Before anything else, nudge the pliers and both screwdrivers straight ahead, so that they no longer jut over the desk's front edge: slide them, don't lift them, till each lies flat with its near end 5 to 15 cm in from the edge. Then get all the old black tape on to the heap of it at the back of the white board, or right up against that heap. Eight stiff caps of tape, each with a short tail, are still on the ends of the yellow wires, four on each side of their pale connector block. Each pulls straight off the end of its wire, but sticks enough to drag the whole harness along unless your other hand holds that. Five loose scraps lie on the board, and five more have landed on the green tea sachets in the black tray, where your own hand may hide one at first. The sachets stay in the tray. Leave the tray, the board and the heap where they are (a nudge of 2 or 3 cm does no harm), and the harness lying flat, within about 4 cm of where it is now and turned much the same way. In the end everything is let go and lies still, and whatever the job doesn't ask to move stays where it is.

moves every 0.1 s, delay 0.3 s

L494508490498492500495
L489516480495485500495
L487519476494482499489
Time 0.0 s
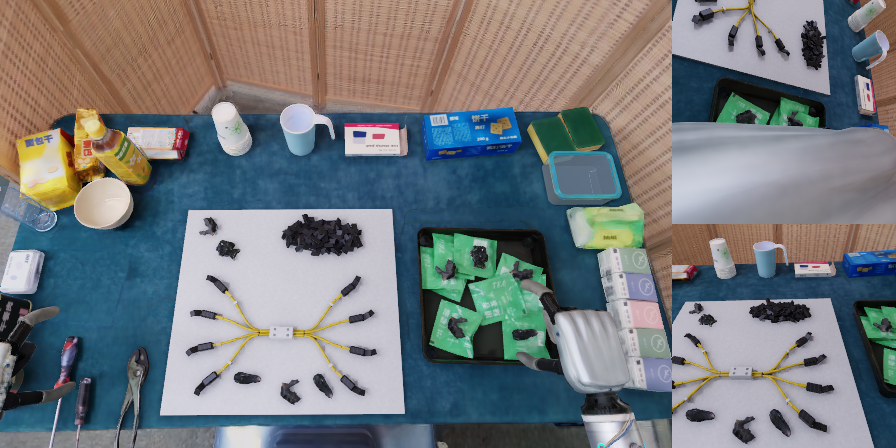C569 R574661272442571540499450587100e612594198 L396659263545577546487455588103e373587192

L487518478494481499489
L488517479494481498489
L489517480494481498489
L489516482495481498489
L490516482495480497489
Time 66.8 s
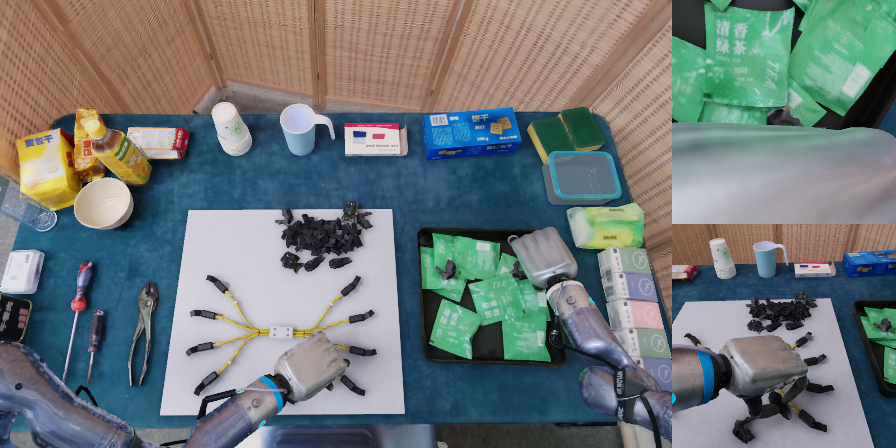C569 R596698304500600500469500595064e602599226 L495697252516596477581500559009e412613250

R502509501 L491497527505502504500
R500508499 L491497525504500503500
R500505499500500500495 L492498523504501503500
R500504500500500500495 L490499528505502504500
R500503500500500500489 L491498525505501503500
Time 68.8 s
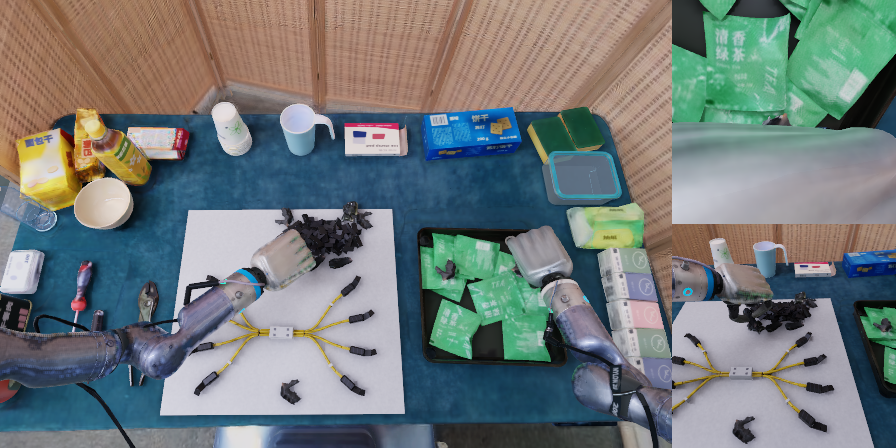C569 R594696305501600500469501595039e602598228 L476695305492599513585500552009e412599254

L492509519504501503500
L492515523504501503500
L492510517503501502500
L498511504
L499515502
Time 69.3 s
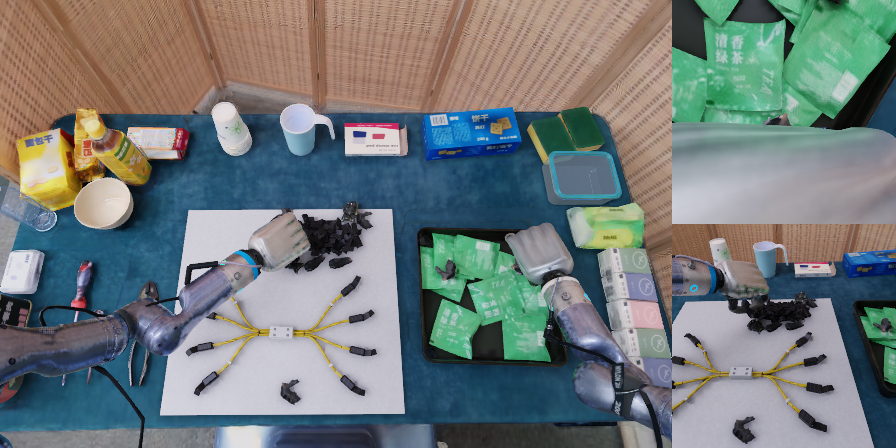C569 R593695305500600500470500595039e602596228 L474697315489597519586500551009e413603254

L498511501500500501522
L499504500500500501522
L500500499500500500512
L500499499500500500505
L500492499500500500520
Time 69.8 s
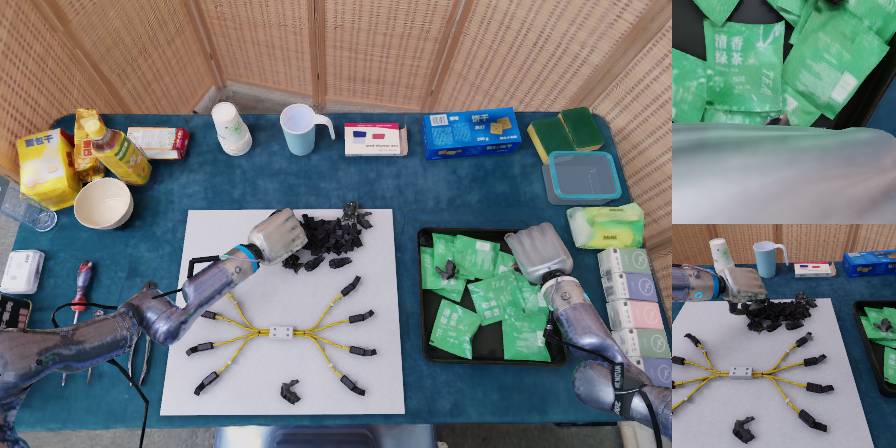C569 R593695305500600500470500595039e602596228 L471703320487597522587500550015e415609253

L499485501500500500519
L500487502500499499510
L498491500
L496492497
L495492498
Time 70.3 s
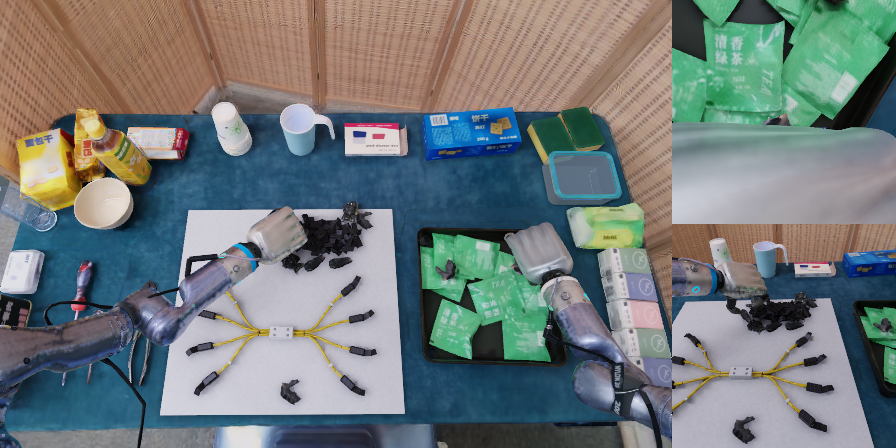C569 R593695305500600500470500595039e602596228 L471699320487597522587500550036e414606254

L495494499
L496495499
L496494499
L496494499
L496495499
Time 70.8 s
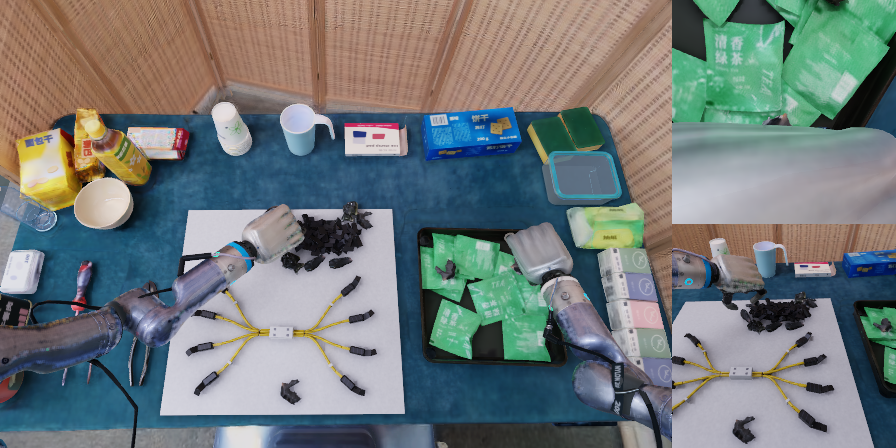C569 R593695305500600500470500595039e602596228 L470695319487597522587500550036e412602254

L497498500
hold
hold
hold
hold
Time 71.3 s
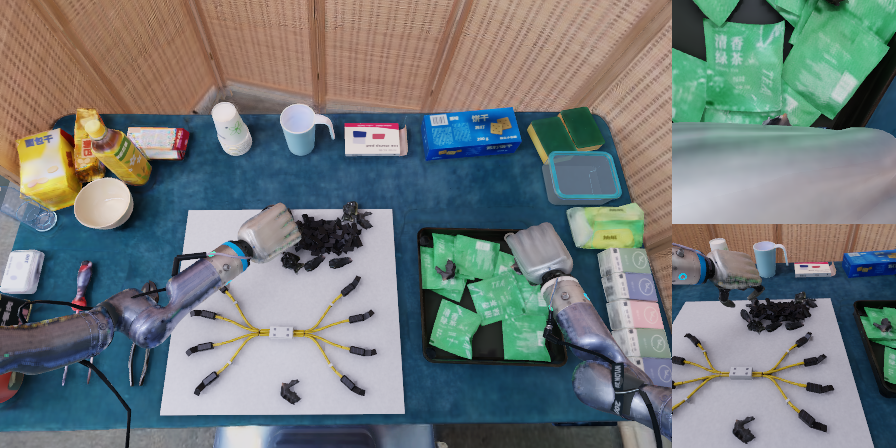C569 R593695305500600500470500595039e602596228 L469693318487597522586500550036e410599253

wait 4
R486498502500497500500 L501499486499508500506
R471496504500494500500 L502497471498515499506
R463495505500493501500 L501498467498518500508
R464495504500493501500 L502498469498519500507
R477498502500496500500 L501498482500513501505
R477499502500495500500 L502498484501513501506
R471499503500493500500 L504498477498515500506
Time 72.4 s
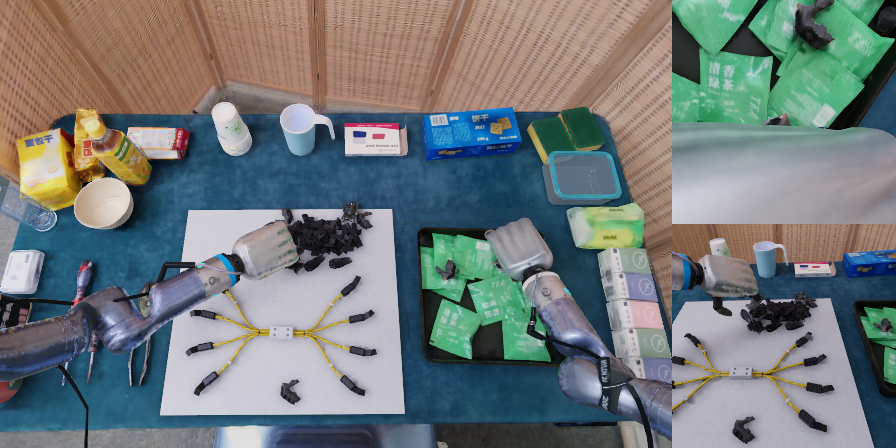C569 R582693307500600500462500592039e600595231 L470692307494598519594499534041e406597252

R476499502500494500500 L502499483500512501500
R476500502500495500500 L502499485500512500506
R471500504500493500500 L502500479498515500505
R475500502500494501500 L502500483499512500500
R477501502500494500500 L503500483499513500506
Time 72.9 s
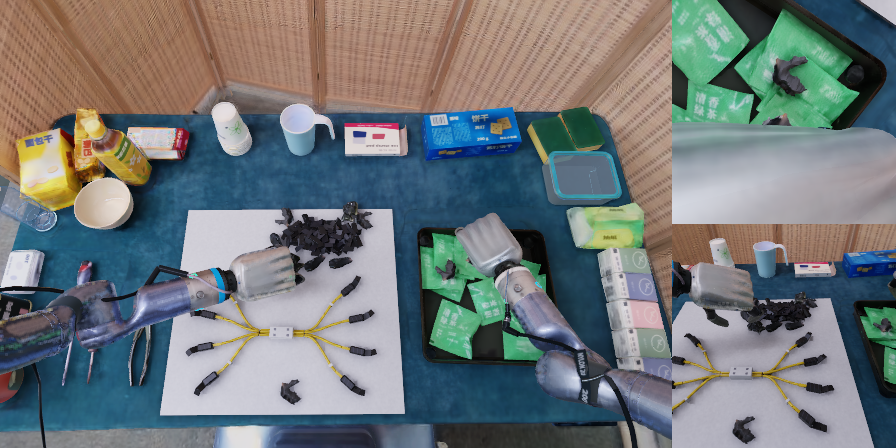C569 R569692309500600500453500588039e597595235 L470692298498598518599500512045e407593253

R470502504500492500500 L503500478498516500506
R476502503499494500500 L504500483498512500505
R478501504500494500500 L504501483498512500506
R472501506500493500500 L503501479498515501506
R476501503500494500500 L503501482498512501500
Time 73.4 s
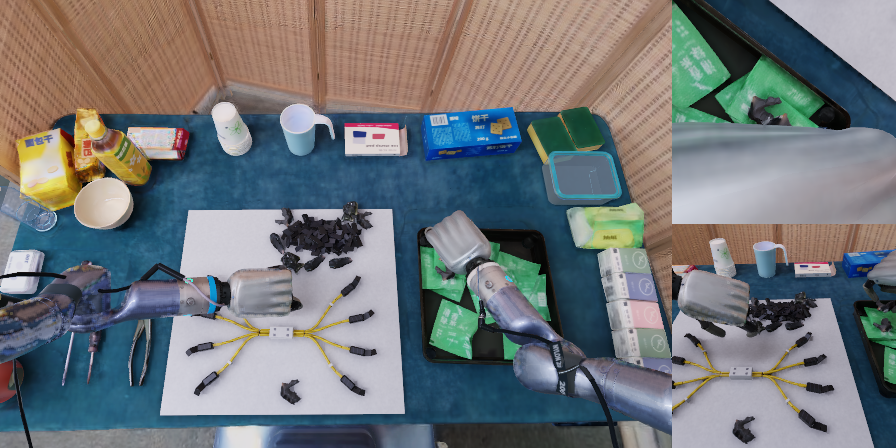C569 R555692310500600500443500582039e593596239 L471692288502599514599500489048e411593255

R476500504500494500500 L503501483498512500505
R472501505500493499500 L503501478498515501505
R476501504500494500500 L503501482498512501500
R477502504500494500500 L503501483498512500500
R472502505501493500500 L502502478498515501500
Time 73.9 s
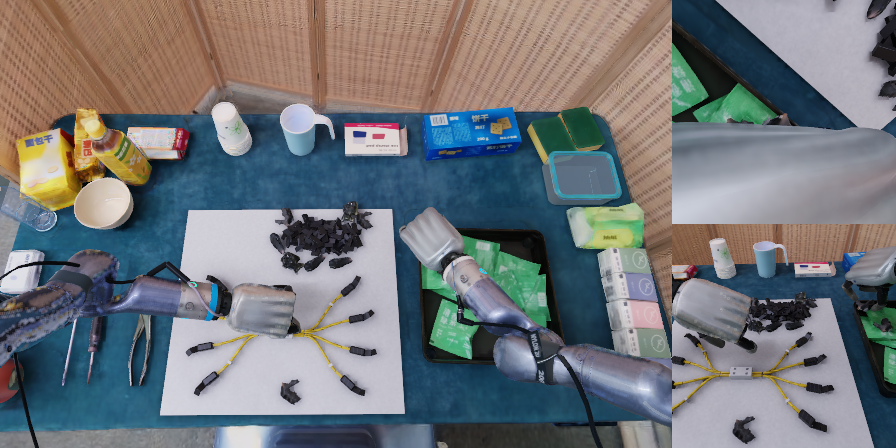C569 R543692312500600500434500575039e588597243 L472693279503599510595500467052e415594256

R476500503501494500500 L503502481498511501500
R477502504500494500500 L503502483499511501500
R472503506500493500500 L503503478498515501500
R476502504500494500500 L503502481498512501500
R477503504500495500500 L502503480498512501500
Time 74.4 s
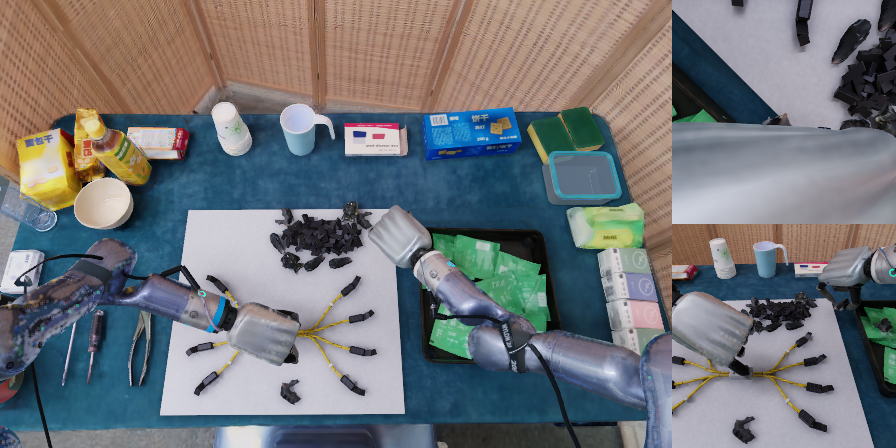C569 R530693314500600500426500567039e582599247 L473693270503600506585500448053e421596258

R472504506500494500500 L503504475498515502500
R476503503500495500500 L503503480499512501500
R478504504500495500500 L503504479499512501500
R472506506500494500500 L502506471498515502500
R477505504501495500500e484506505 L503504477498511501500
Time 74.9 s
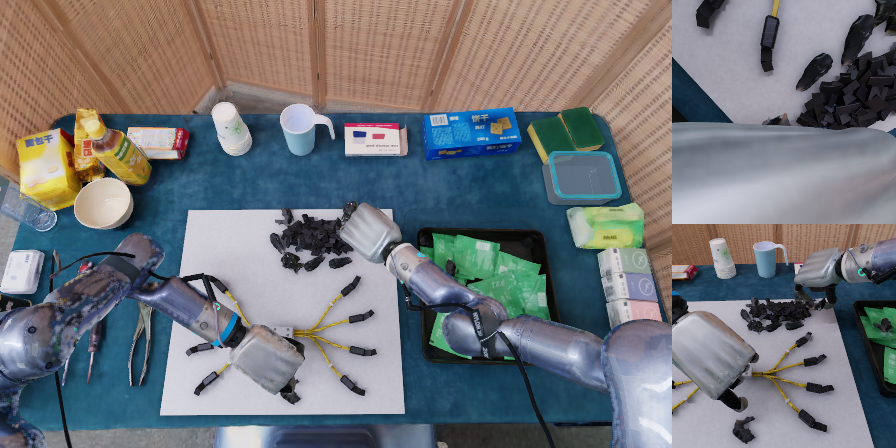C569 R516694316500600500419500559039e576603250 L474695259502600502571500429053e427598259

R479507503501496499500 L501501492500504501500
R476511505501496499500
R481508502500497500500
R492509502
R497512503
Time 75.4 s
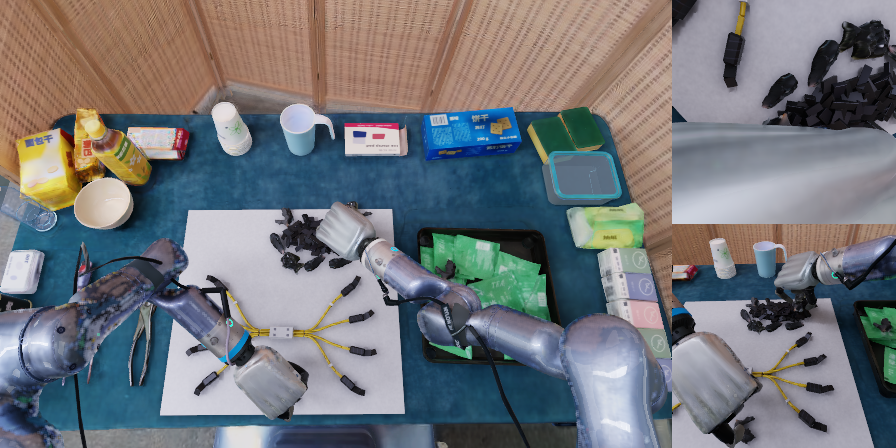C569 R504697318500600500414500552039e568607252 L474697250500600500559500419053e432599259

R497510500500500499518
R499503501500500499518
R501499502500500500509
R501498501
R502490501500500500520
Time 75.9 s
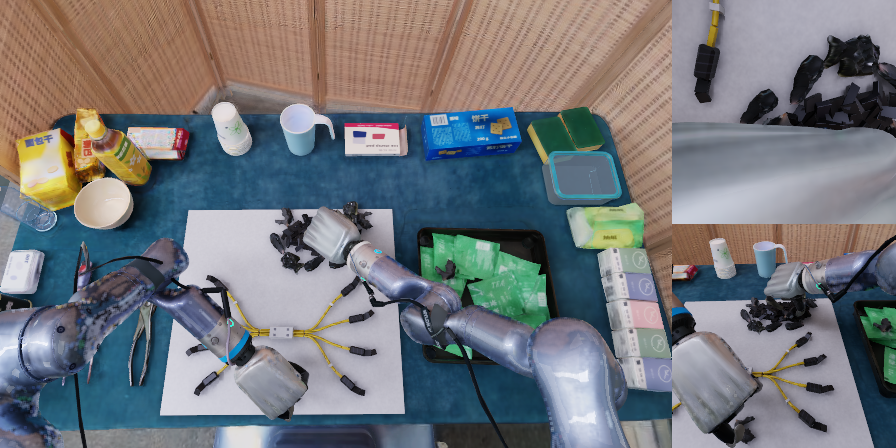C569 R499702318500600500413500550042e563611252 L474697251500600500559500419053e432599259

R502484501500501500520
R500487501500501500511
R502491499
R505493497
R506492499
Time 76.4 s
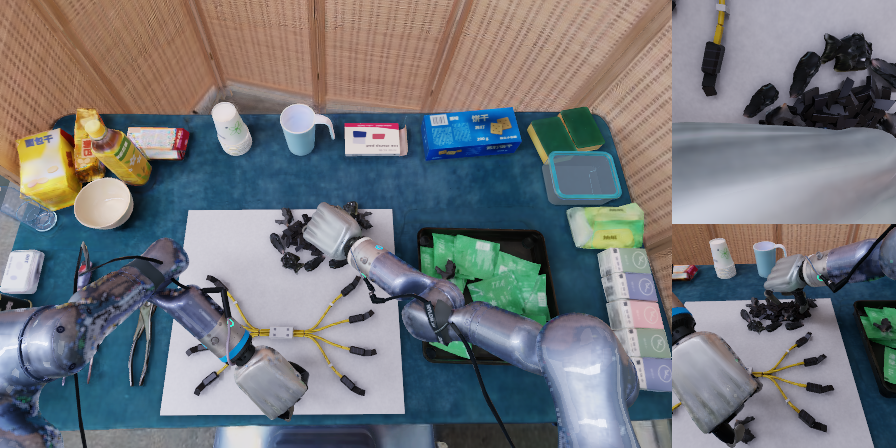C569 R500698319500600500414500550061e564608253 L474697251500600500559500419053e432598259

R504493499
R504494499
R504494499
R504495499
R504495499
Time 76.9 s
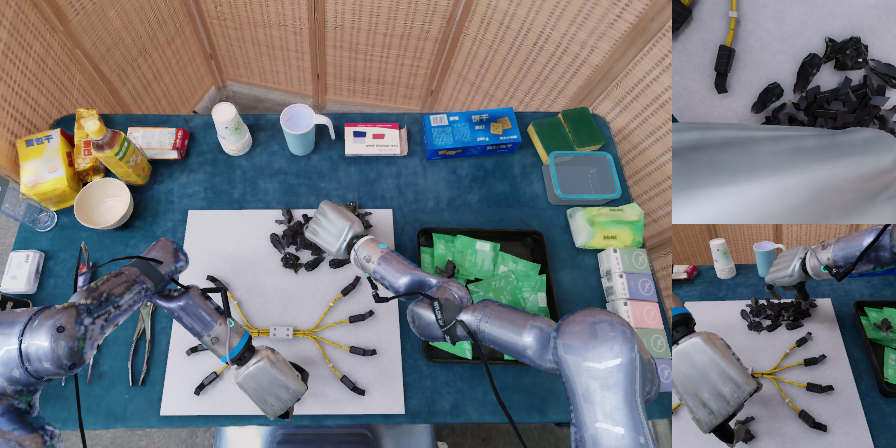C569 R501694318500600500414500550062e566604254 L474697251500600500559500419053e432598259

R503498499
hold
hold
hold
R511499498500508500500 L506505494
